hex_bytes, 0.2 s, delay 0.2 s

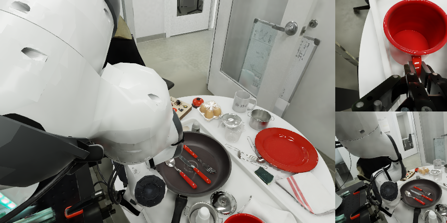R -100 692 456, -19 77 61, 96 0 29, 13. Camera 751, 0 64 77, 100 0 0

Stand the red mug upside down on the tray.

8BC87B7ED83D83A529FFF
